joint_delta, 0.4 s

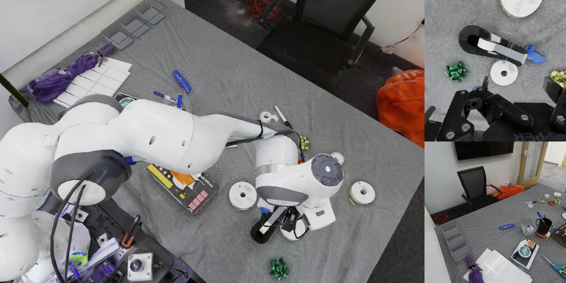R joints -22 41 -26 -89 22 127 19, 513 -484 158, 1 -1 -100, 97 24 1, 88. Camera 193 -443 1052, 35 29 -89, 64 -77 0

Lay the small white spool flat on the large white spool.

R433613523638513463482500
